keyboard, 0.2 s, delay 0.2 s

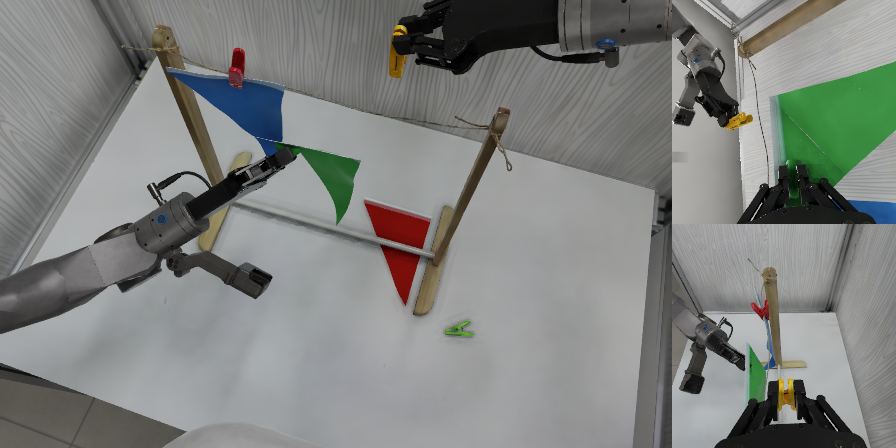R 68 375 361, -85 46 27, 29 -2 96, 15. L -59 538 326, 85 -35 39, 11 85 51, 9. Camera 897, 0 92 40, 100 0 0

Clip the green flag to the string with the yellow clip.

R> a2 x4 L> r2 w1 x9
